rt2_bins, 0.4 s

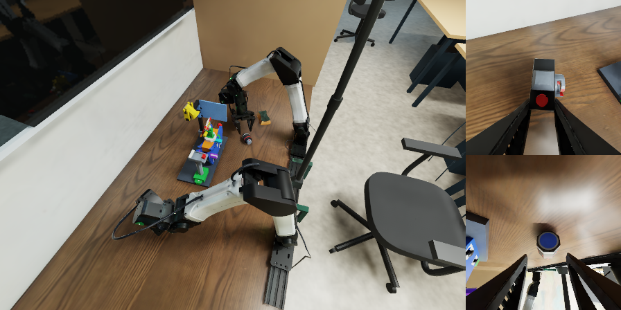R 280 -206 55, -31 39 -87, -77 -64 -1, 57. L 455 326 96, 66 -23 -71, -32 -95 0, 33. Camera 117 508 782, 19 -59 -79, -95 -31 0

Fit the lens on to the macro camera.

0 122 133 114 129 127 126 101 128 128 128 128 128 128 205
